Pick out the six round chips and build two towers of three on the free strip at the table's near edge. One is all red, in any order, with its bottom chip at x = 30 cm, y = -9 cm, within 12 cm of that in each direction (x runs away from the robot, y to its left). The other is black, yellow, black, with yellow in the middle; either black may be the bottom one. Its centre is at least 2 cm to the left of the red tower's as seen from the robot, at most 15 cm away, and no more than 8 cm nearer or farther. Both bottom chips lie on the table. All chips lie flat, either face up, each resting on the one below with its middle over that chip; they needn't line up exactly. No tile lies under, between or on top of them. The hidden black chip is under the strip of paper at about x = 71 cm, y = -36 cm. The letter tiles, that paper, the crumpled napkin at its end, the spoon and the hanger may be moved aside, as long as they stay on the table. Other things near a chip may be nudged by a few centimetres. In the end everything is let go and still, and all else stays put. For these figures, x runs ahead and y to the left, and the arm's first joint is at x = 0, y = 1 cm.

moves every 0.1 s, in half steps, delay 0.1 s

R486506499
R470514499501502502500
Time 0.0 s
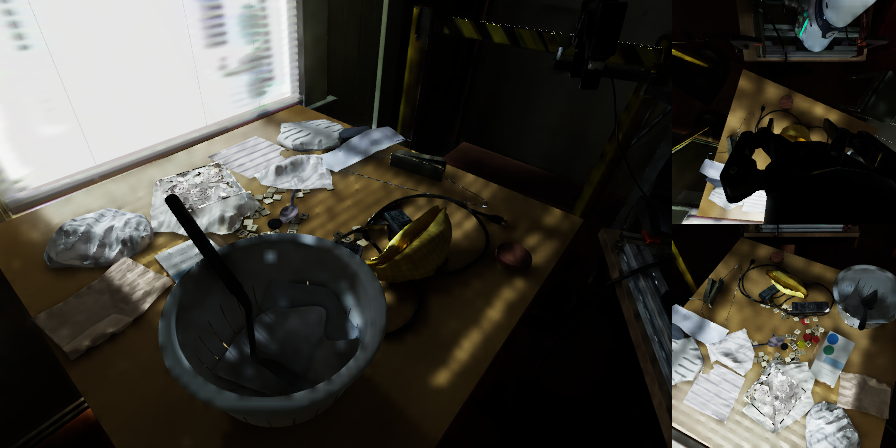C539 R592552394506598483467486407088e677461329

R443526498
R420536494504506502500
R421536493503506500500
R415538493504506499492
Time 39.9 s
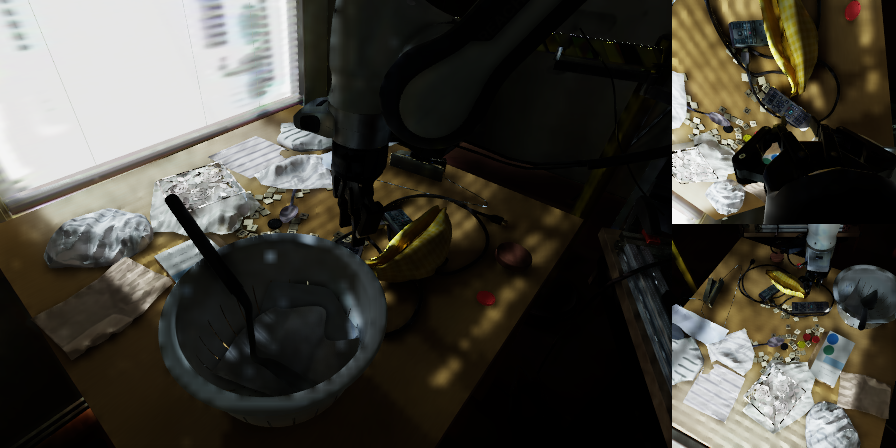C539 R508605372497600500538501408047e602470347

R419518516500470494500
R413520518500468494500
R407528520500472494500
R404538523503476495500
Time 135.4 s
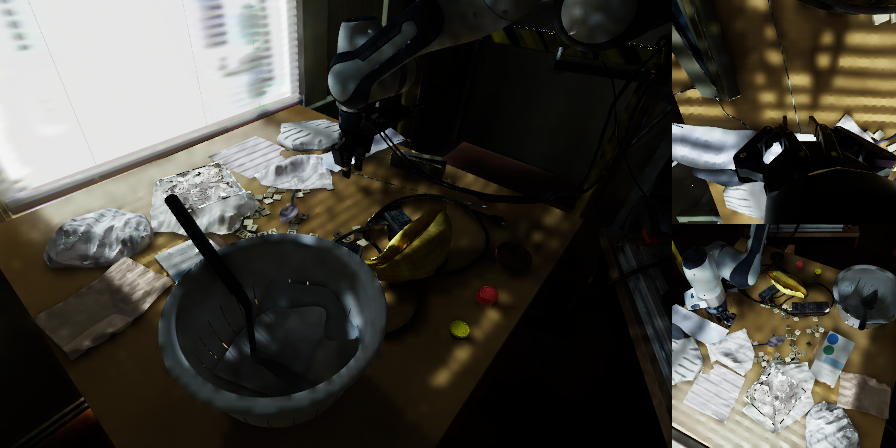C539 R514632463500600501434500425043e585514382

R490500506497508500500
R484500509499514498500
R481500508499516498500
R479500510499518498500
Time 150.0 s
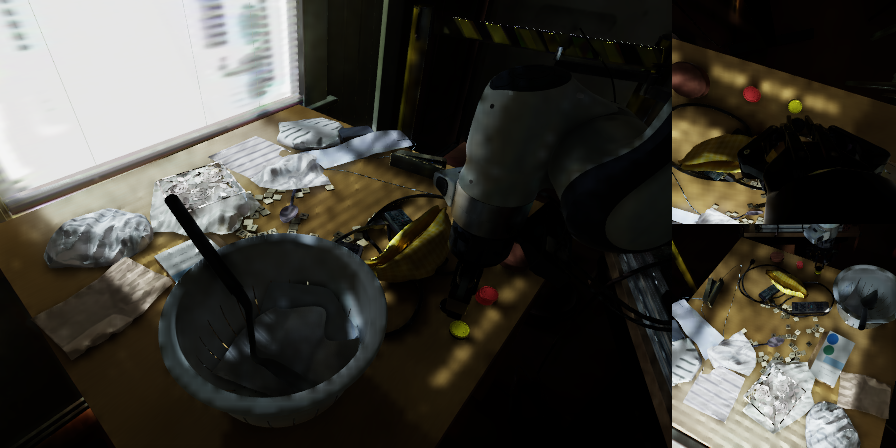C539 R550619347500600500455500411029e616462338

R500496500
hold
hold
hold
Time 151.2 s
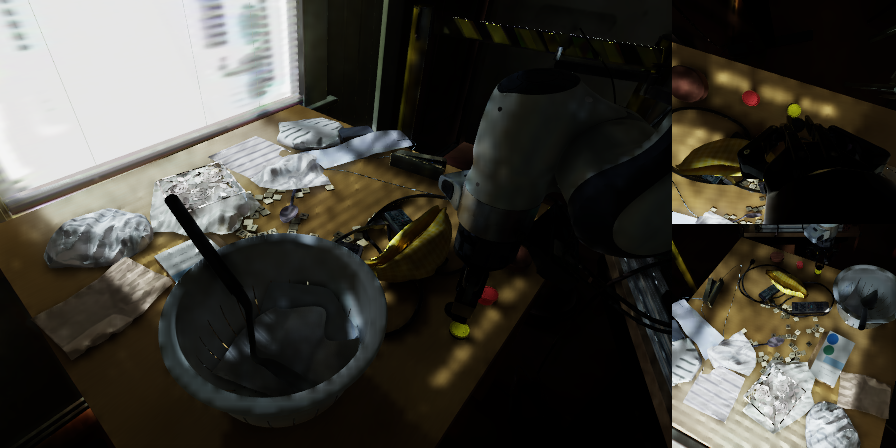C539 R552620346500600499456499410029e616462338

R515534496
R507532499
R503532503
R500530503
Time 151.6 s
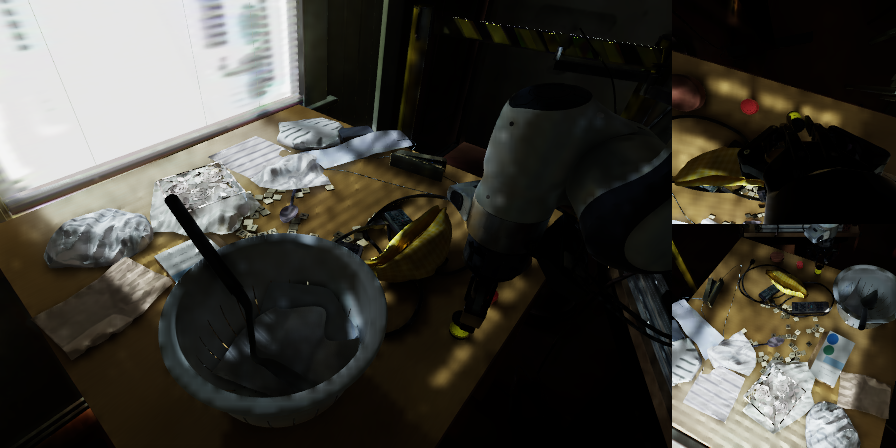C539 R555623344500600499456499410029e614462337

R498532504
R497534505
R497532505
R495526507
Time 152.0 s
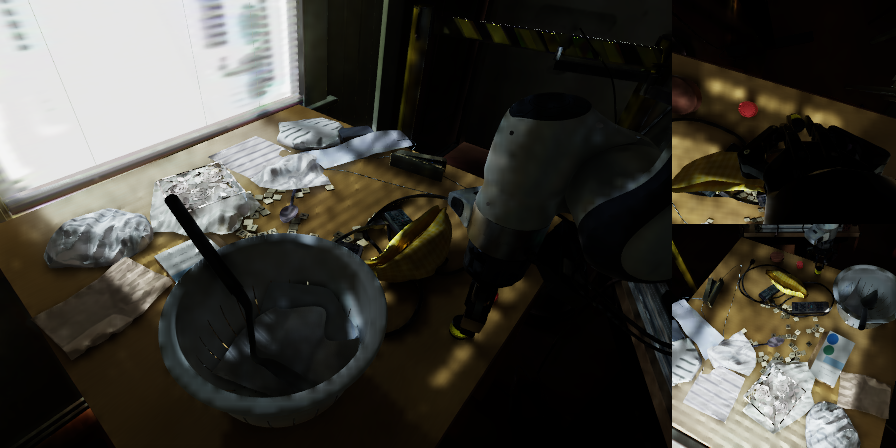C539 R556626344499600499456499410029e611464337

R494522505
R491516505
R491514505
R491514505
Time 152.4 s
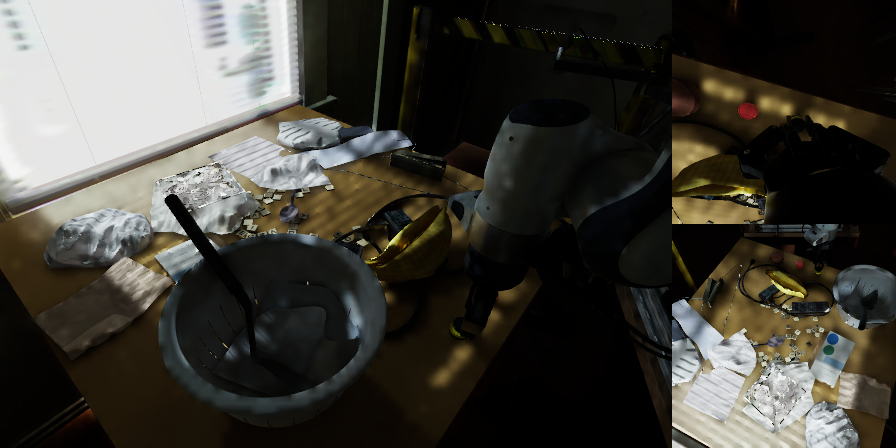C539 R556627344500600499456499410029e610464337

R491514505
R493512504
R496508501
R497504500
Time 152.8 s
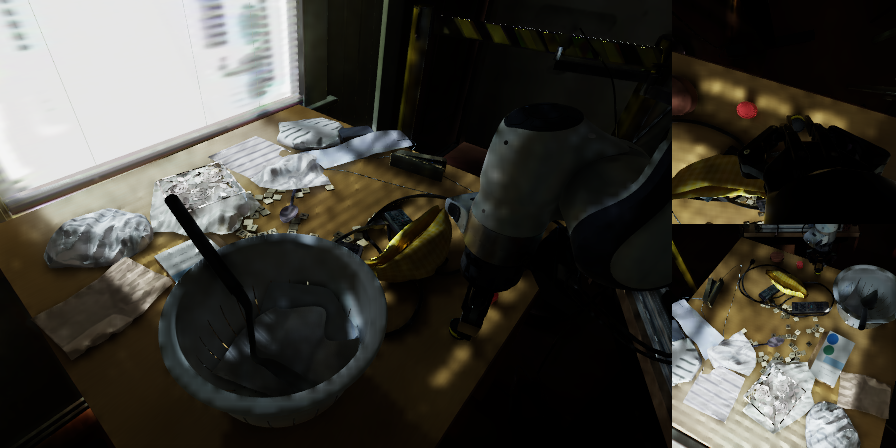C539 R555628345500600499456499410029e608465338

hold
R502502499502500499519
R502502499502500499519
R502502499502500499519
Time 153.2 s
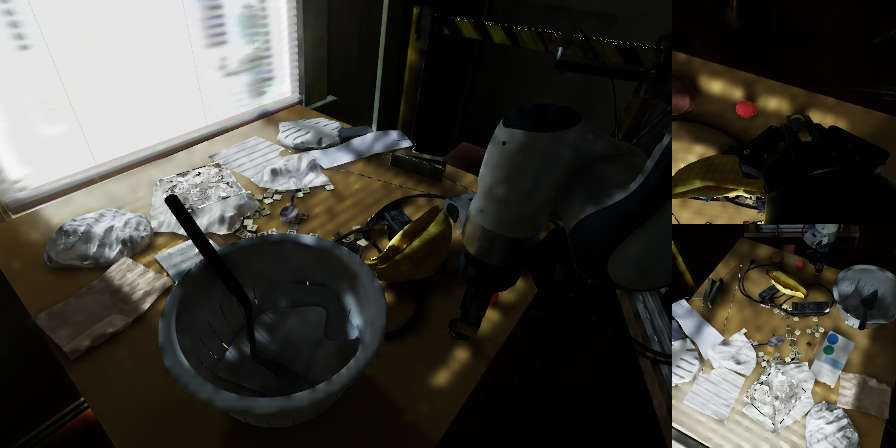C539 R555629345500600499456499410032e608466338

R502500499502500499513
hold
R500494500
R500494500
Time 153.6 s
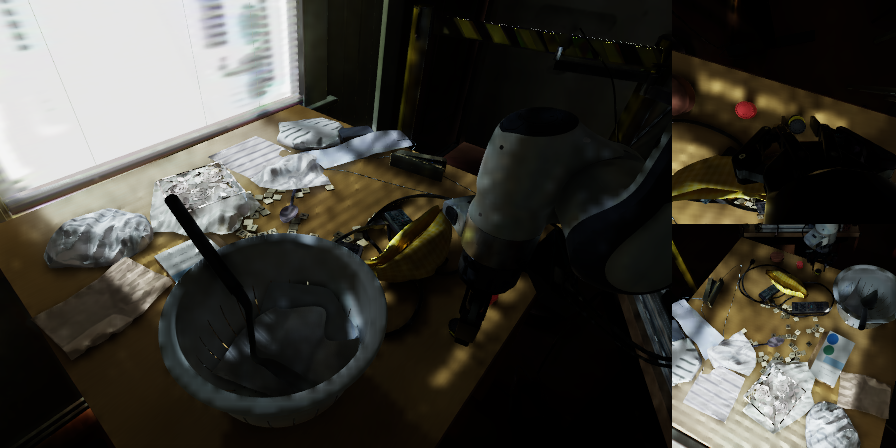C539 R555630345500600500456500410048e607466337

R500494500
R500494500
R502494499
R502494499
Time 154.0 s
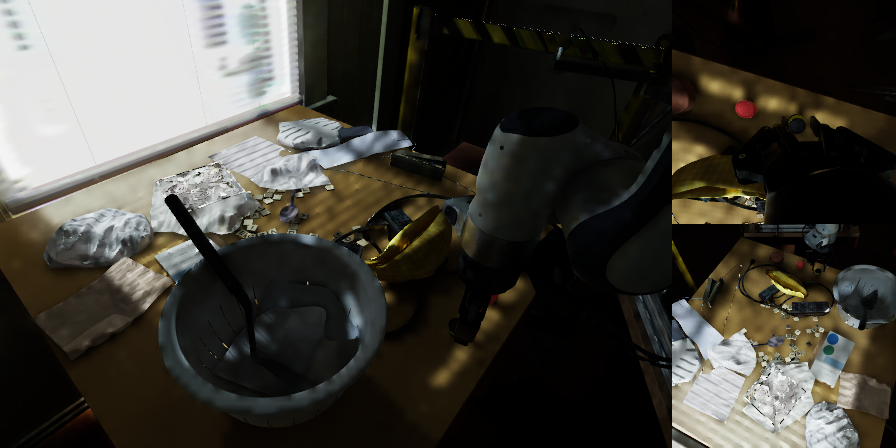C539 R555629345500600500457500410048e607466337

R502494499
R502482499
R502470499
R500444500
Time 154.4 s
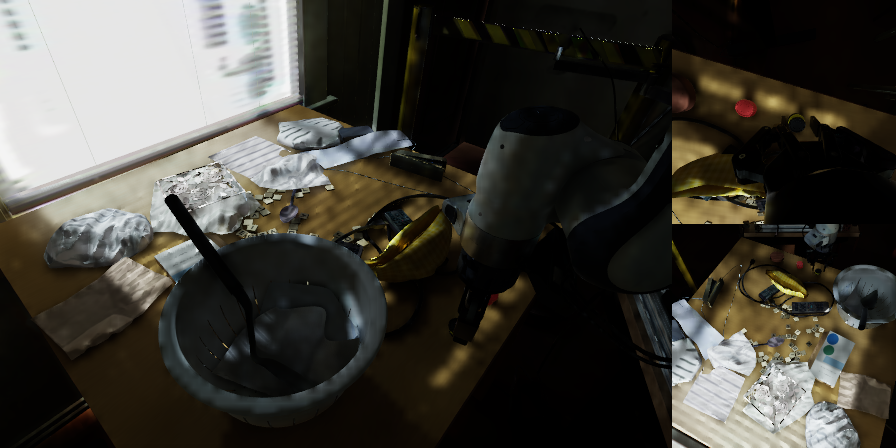C539 R554629345500600500456500410048e608465337

R500422500
R491398502
R486384502
R486396502
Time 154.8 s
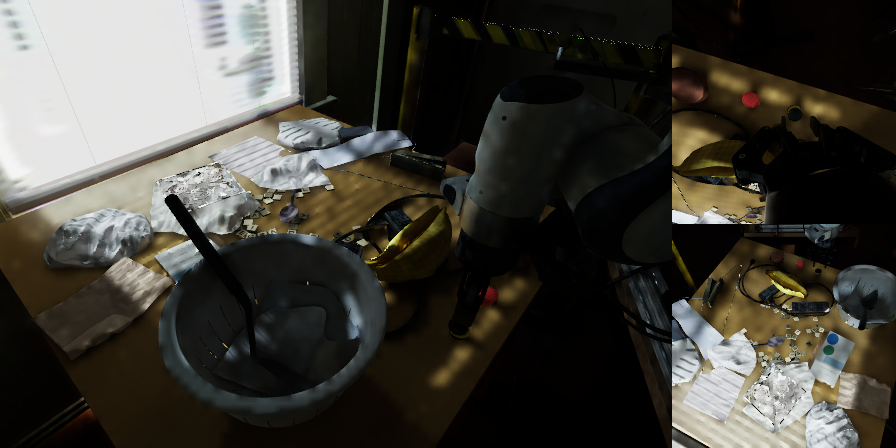C539 R552619346500600501456501410048e617461337

R488412502
R496448501
R500474500
R504494499
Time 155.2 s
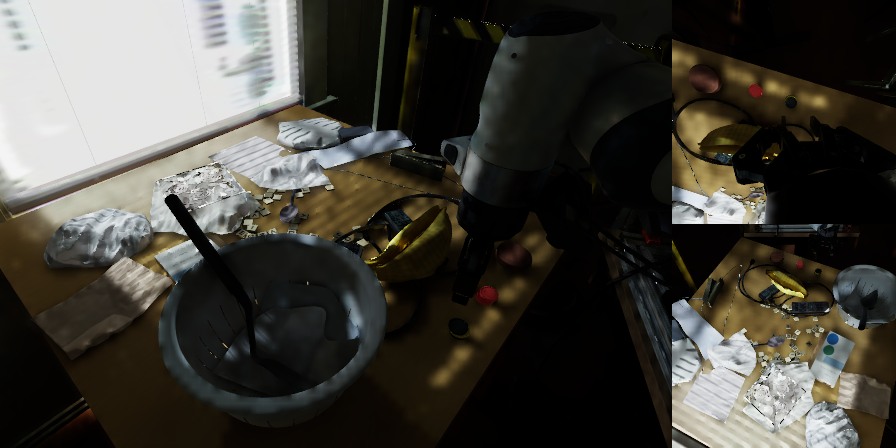C539 R549607346499600500456500410048e629457339

R504502499
R504504499
R504504499
R503502500
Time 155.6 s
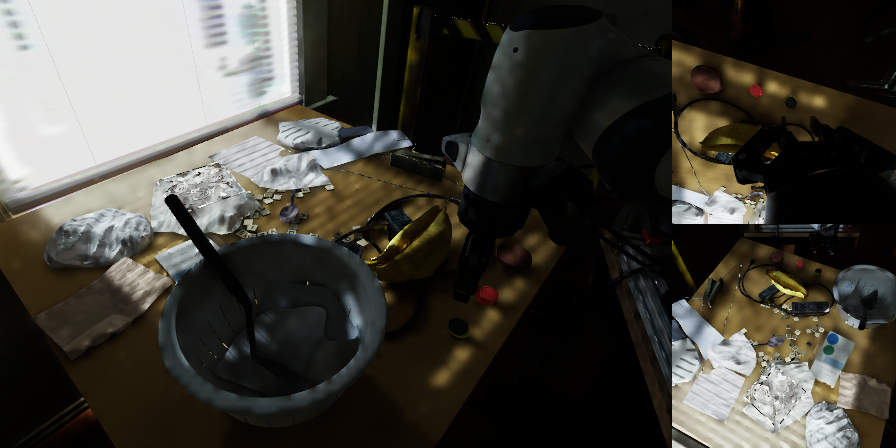C539 R550606346499600500456500410048e630457339

hold
hold
hold
hold
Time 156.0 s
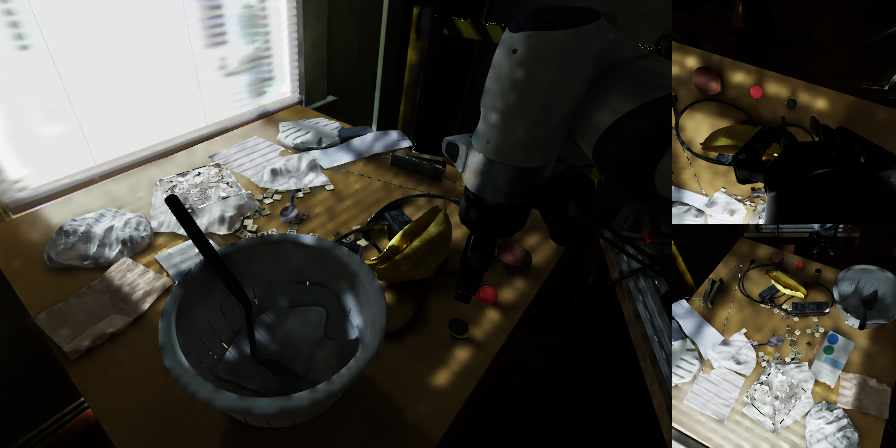C539 R550606346500600500456500410048e630457339

hold
hold
hold
hold
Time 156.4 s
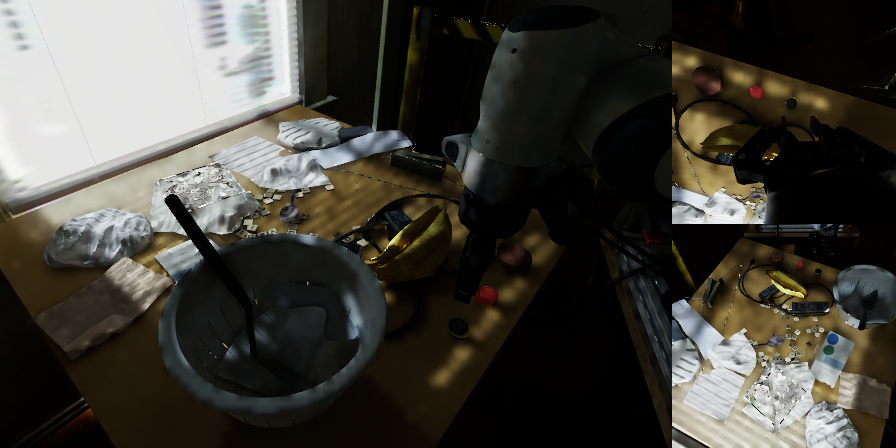C539 R550606346500600500456500410048e630457339

hold
hold
hold
hold
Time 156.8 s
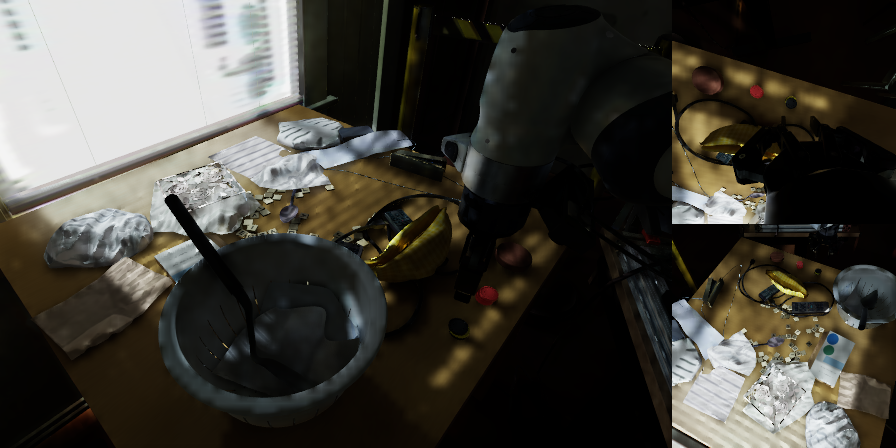C539 R550606346500600500456500410048e630457339

hold
hold
hold
hold
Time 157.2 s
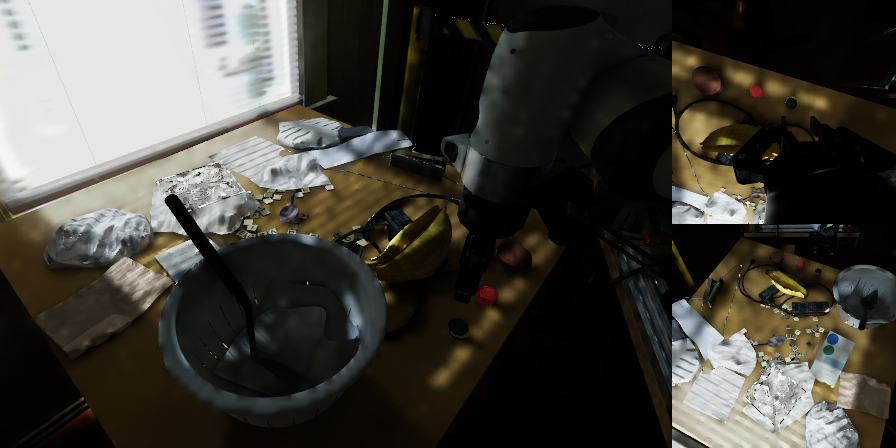C539 R550606346500600500456500410048e630457339

done
